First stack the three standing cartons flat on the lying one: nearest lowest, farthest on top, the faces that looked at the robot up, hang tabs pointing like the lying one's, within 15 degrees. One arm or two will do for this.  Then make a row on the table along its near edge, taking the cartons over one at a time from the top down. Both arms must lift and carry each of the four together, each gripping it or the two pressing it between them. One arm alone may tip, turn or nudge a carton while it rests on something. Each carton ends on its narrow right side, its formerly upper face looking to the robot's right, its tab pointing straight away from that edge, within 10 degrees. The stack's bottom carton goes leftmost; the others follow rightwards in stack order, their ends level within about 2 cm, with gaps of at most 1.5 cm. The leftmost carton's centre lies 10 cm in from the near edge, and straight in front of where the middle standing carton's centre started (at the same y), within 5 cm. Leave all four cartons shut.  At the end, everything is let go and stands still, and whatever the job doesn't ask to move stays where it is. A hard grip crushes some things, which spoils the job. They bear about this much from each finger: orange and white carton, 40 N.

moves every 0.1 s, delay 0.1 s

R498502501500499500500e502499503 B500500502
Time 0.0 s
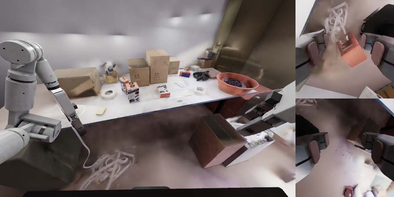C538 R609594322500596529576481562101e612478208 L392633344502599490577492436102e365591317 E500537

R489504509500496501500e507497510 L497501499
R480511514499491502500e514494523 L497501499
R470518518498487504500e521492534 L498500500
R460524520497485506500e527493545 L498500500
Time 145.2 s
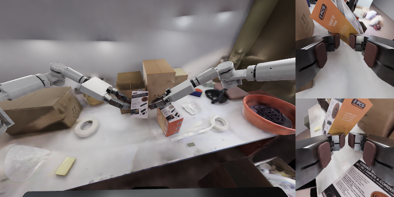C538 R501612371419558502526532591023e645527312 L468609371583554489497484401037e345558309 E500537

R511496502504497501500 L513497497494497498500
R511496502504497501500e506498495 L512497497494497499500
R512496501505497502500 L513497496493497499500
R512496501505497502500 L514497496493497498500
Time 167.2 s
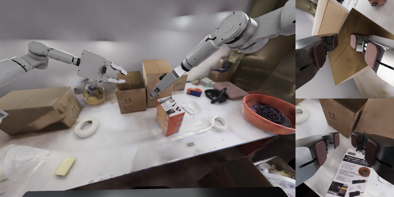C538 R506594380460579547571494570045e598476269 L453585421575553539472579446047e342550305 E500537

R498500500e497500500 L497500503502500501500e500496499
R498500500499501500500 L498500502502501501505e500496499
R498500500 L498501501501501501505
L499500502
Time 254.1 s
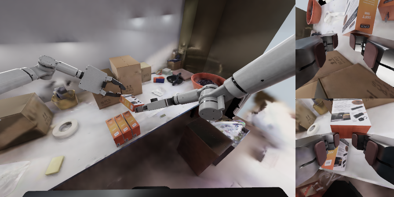C538 R482624375429559539568542561046e594493298 L448612413572564527458571443045e344551306 E500537

R492492493497500504500 L494493492498501500500
R492492492496500504500 L493493491
R492493492496501504500 L493492492499500501500
R492492492496500504500 L493492490498501501500
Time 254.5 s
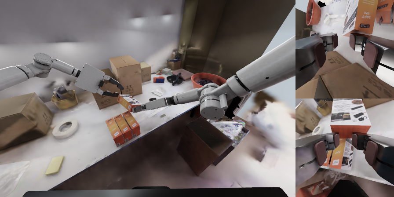C538 R479621372426557536566548558046e598494299 L445610410572565525457569442045e343549305 E500537

R492492492496500504500 L494492491
R492491493497501504500e508501502 L493493492
R494494494497500503500 L495495493499500500500
R493495494497500503500 L495495493498501500500
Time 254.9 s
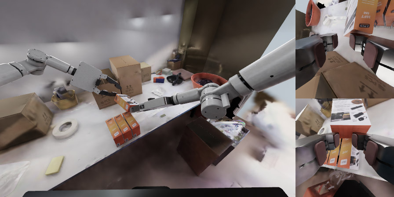C538 R475618368424555533563553556046e601494300 L442606406571566523456568442045e341547303 E500537

R492494493496500503500e503502502 L493495491
R491494491496500503500 L493495491498500501500
R491494492496500503500 L493494491
R491495491495500504500e512507507 L493494491498501500500
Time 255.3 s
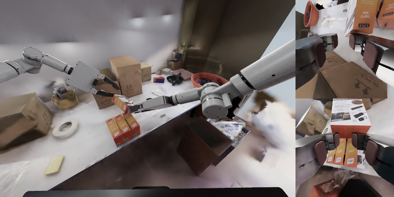C538 R472616364421554530561559553045e604496301 L439605403571567521455567441045e340546302 E500537

R491494492496500504500 L493495490
R492495492496500503500 L493495491499501500500
R493495493496500503500 L494495493
R493495493496500503500 L495496493498501501500
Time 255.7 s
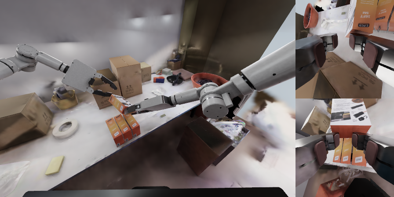C538 R468614360419552526558564550045e607498303 L436602399571568519453566441045e339544301 E500537

R492496492496500503500 L493496491
R490496491495500504500 L493496490
R491496491495500504500 L493496490498501500500
R491496491495500503500 L493497490
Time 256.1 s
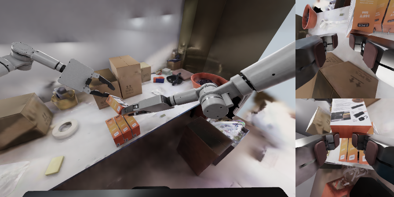C538 R465612356416550522554570547045e610501306 L433601396571569517452564440045e338543299 E500537

R491496491495500503500 L493497491498501500500
R493497493496500503500 L494497492
R493498493496500503500 L495497493
R491498492495500504500 L494497491499501501500
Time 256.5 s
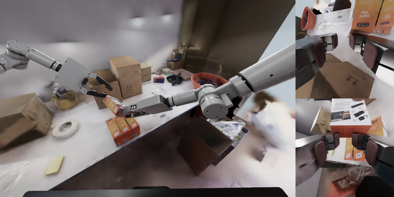C538 R461611352414548519551575543045e612504309 L430600392571569514451563440045e337543299 E500537

R491498491495500504500 L493498490
R491497491495500504500 L493498490499501500500
R491498491495500504500 L493498490498501500500
R491498491495500504500 L494498491
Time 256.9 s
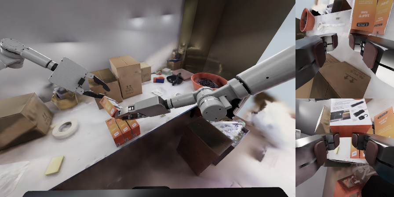C538 R457610347412544515547580538045e614508312 L427598388570570512449562440045e336542297 E500537

R493499492496500504500 L495498492499501500500
R492499492496500504500 L495499491
R492500491496500504500 L494499490499501500500
R491500490495501504500 L494499490
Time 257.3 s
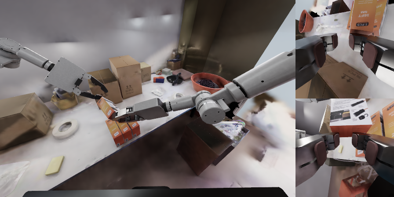C538 R454610343409540512542584534045e614512315 L424598385570570511448561440045e335542296 E500537

R491500490495501504500 L494499490499501500500
R491500490495500505500 L493500490498501501500e498496497
R494500494496500504500 L495500492
R494501494496501504500e495507504 L496500492
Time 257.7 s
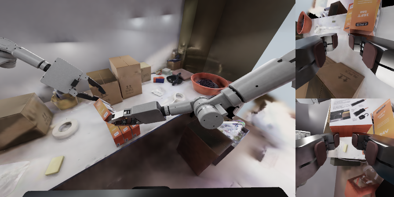C538 R450610338407535510536589529045e613517317 L422598381570571508447560440045e333541294 E500537

R492502491496501505500e492508505 L495501490499501500500
R492503489495500505500 L495502490
R492503490495500505500 L495502490499501500500
R492502491495501505500e492512507 L494502489
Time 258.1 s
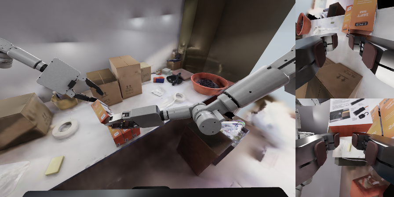C538 R447610334405529508530592524045e611521320 L420598377570571507446559441045e332541292 E500537

R495502494497501503500e492505503 L496501493
R495504493497501503500 L497502493499501500500
R493504491496501505500 L497503491
R493507490495502505500 L496505490
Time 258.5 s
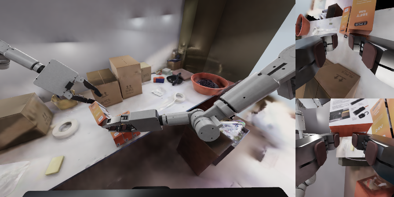C538 R444610331403524508525595519045e608526322 L418599374570571506445559441044e330542290 E500537

R493506490495502505500 L495505490500501499500
R493506490496501505500 L496504491
R494508492496502505500 L497506491
R495510492496502505500e486521506 L498508491
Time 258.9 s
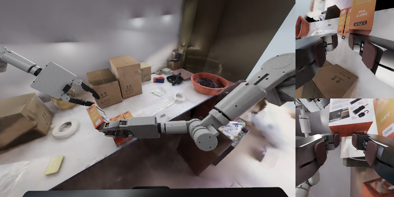C538 R441613326402517509518598513045e605536326 L416601370570571505444560442045e327544287 E500537

R495511491496503505500e485522505 L498510491500501500500
R495512491496503505500 L497510491
R495511491495502505500 L498510491500500499500
R497510493496502504500 L498507493
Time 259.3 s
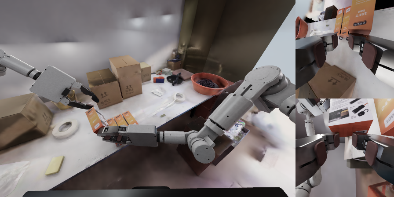C538 R439616322401510511511599507045e600546328 L415605367570571505444560443045e324546284 E500537

R498511495497503503500e487518502 L499509494500500499500
R499514496498503503500e485518501 L501512495
R499515495498503503500 L501514495501500499500
R500515497498503502500 L501514495
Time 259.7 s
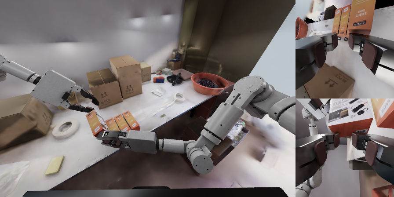C538 R438621320401505515506600504045e595555329 L415609365571570506444562444045e322549281 E500537

R500515496497503502500 L501514494
R499514496497504503500 L501513495501500499500
R499514496498503503500 L501512495
R501514498498502501500e489516498 L501512496
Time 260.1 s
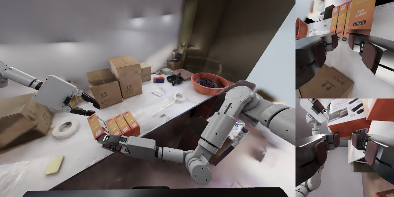C538 R438626318402502520502600501045e592566329 L415614364572569507445563446045e319553277 E500537

R502512500499503500500e489509498 L502511498501500499500
R501510500 L503511499
R501510500499502501500 L502510498
R502509501 L502509499
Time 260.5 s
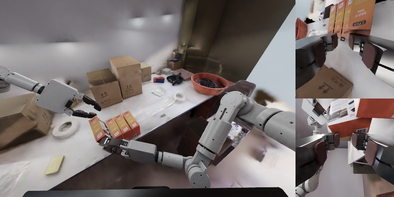C538 R438631318403501523501600500045e589571328 L416619363573568508445565447045e318555275 E500537

R501508501499502500500 L502508499500499499500
R501507501 L502507499
R501507500 L502506498
R501506501500501500500 L502506498
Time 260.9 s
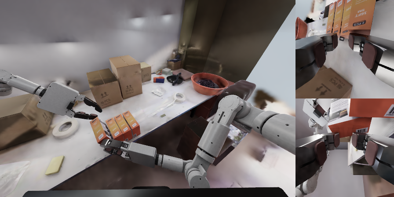C538 R439634317403501525501600500045e588575328 L416622364573568509446565447045e318557274 E500537

R501505502500502501500 L501506499
R501505502 L501505499501500500500
R501505501e495502499 L501504498
R501504501e495500499 L501504498
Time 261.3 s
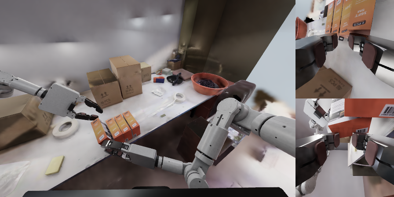C538 R439636317403500526500600500045e588578327 L417624363573568510446566447045e317557274 E500537

R501503501499501500500 L501504499
R501503501 L501503499
R501503501 L501503499
R501503502 L501503499
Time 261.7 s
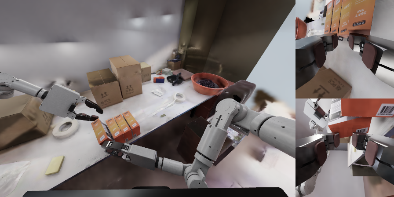C538 R439637317404501527500600499045e587579327 L417625363573568510446566448045e317558273 E500537

R501502501500501500500 L501502499
R501502502 L502502499500499499500
R500503501 L502503499
R501503501 L501503499
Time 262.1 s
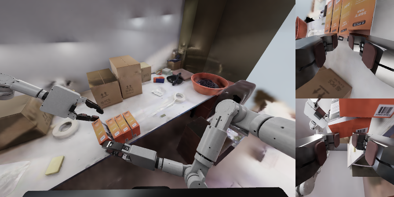C538 R440638318404501528501600500045e586580326 L417626364573567511447567448045e317558273 E500537

R501502501500501500500 L501503499
R501502502 L501503499
R501503502 L501503499
R501503502 L501502499
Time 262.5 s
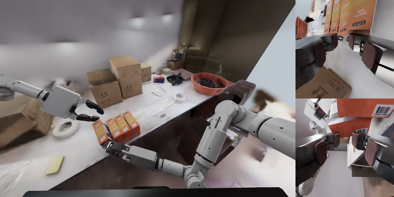C538 R440639318404501528501600500045e586581326 L418627364574567511447567448045e317559273 E500537

R501502501 L501502499
hold
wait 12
R501503502496502502500 L503506501
R502505503492502504500 L505511502
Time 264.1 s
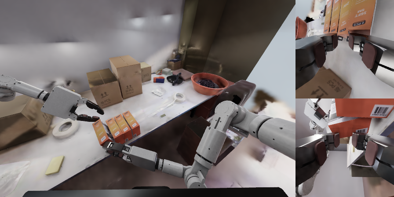C538 R440640318404500529500600499045e586582326 L418628364574567511447567448045e317559273 E500537

R502504503493501504500 L504510501
R503505503493501504500 L503510501
R503505503491501505500 L505512502
R503505502493501504500 L504509501
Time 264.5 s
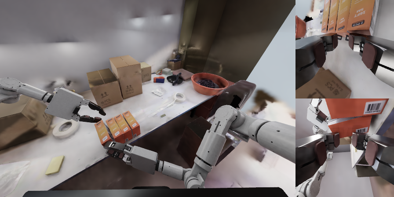C538 R441641318405498530494599487045e588587325 L419632365573567511447567448045e317560274 E500537

R502506502497501502500 L502508499
R501507502 L501508499
R501507502 L501507499
R500506501 L501506498
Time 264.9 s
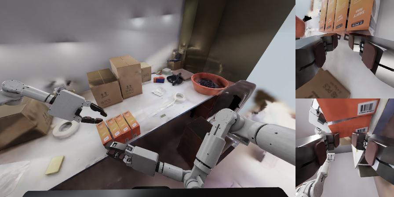C538 R441643318405496531491598484046e589591324 L420635366574567511447567448044e318561275 E500537

R502504498 L498504501
R504502495 L496502504
R505501495 L496501505
R504501496 L497500505
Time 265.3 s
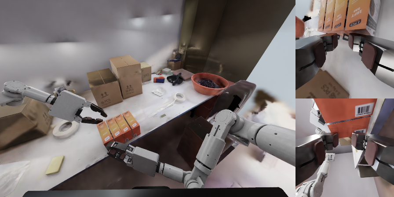C538 R442644319405496531491598484046e589592324 L420636366574567510447566447045e318561275 E500537

R503500496 L498500504
R503499496 L498499504
R502499496e496496501 L497499504
R502500497e496496501 L497500503
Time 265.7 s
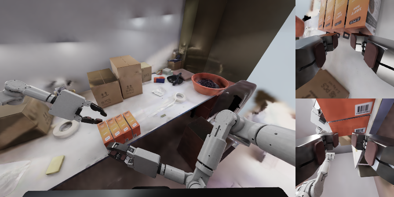C538 R444644318405496532491598484045e590593324 L419636368574567510447566447047e319561277 E500537

R501501497 L499500502
R501495498 L499494502
R502488498 L498489502500500500506
R502489499 L499489502
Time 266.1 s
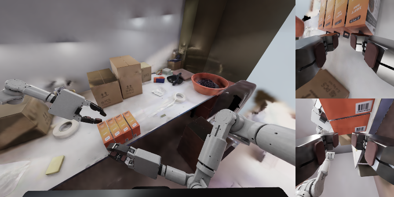C538 R444643316405497532491598483045e589591324 L418635368574567509447566447047e319560278 E500537

R501496500 L500495501
hold
hold
L499500500500500500506
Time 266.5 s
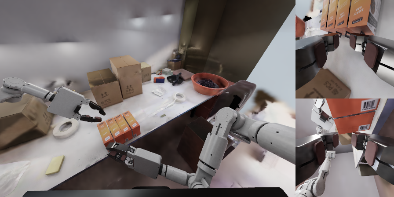C538 R445641315405496532491598483045e589590324 L418633368574567509447566447044e319560278 E500537

hold
hold
hold
L500500500500500500506
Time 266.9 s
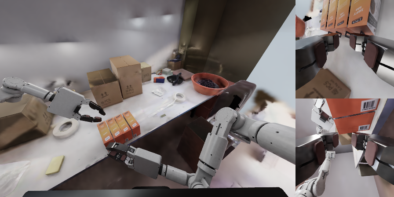C538 R445641315405496532491598483045e589590324 L418633368574567509447566447042e319560278 E500537

hold
hold
hold
hold
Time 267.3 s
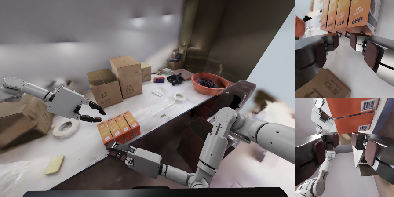C538 R445641316405496532491598483045e589590324 L418633368574567509447566447042e319560278 E500537

L500501500500500500505
hold
hold
hold
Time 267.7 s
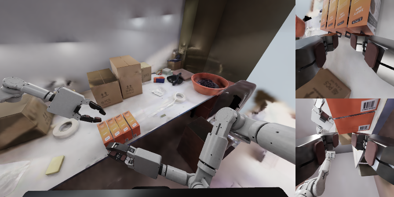C538 R445641316405496532491598483045e589590324 L418633368574567509447566447043e319560278 E500537

L500500500500500500505
L500500500500500500505
hold
hold
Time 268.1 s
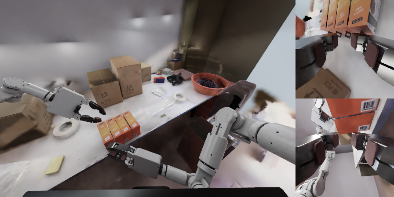C538 R445641316405496532491598483045e589590324 L418633368574567509447566447045e319560278 E500537

hold
hold
hold
hold
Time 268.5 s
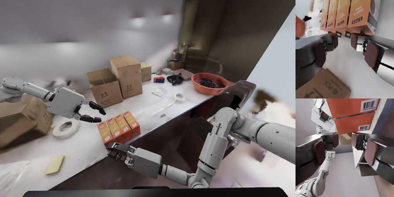C538 R445641316405496532491598483045e589590324 L418633368574567509447566447047e319560278 E500537

hold
hold
hold
hold
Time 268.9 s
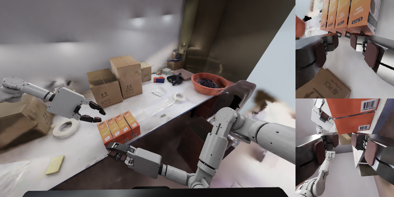C538 R445641316405496532491598483045e589590324 L418633368574567509447566447046e319560278 E500537

hold
hold
hold
L500500500500500500505
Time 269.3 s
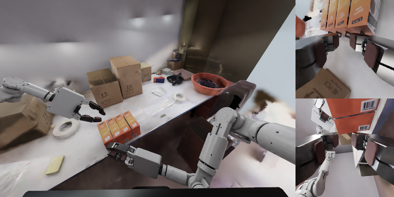C538 R445641316405496532491598483045e589590324 L418633368574567509447566447043e319560278 E500537

hold
hold
hold
hold
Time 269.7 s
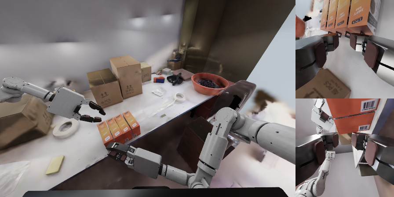C538 R445641316405496532491598483045e589590324 L418633368574567509447566447042e319560278 E500537

L500500500500500500506
hold
hold
hold
